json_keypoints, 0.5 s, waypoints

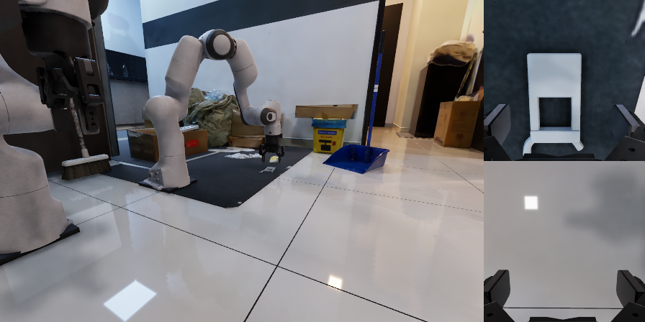R 330 -242 315, 0 0 -100, -100 0 0, 85. L 296 697 55, 0 0 -100, 99 15 0, 78. Camera 740 -413 347, -48 84 -24, 87 50 0
{"right": {"points": [329.8, -242.4, 435.2, 382.9, -241.9, 315.5, 277.9, -242.2, 315.0]}, "left": {"points": [296.2, 696.5, 174.8, 344.6, 704.1, 54.8, 248.0, 689.3, 54.7]}}

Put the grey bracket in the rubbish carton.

{"left": {"points": [290.8, 694.0, 139.2, 339.1, 701.3, 19.2, 242.4, 686.3, 19.3]}}
